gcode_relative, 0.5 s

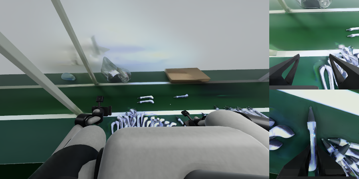R 285 -367 25, 20 7 -98, 29 -96 -1, 17. L 381 293 165, 70 1 -71, 1 -100 -1, 89. Base. Camera 65 58 701, 70 0 -71, -1 -100 -1

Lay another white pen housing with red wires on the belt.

T1 G91 G1 X27.7 Y-1.2 Z46.8 A-0.3 B-0.6 C0.1 S12.0
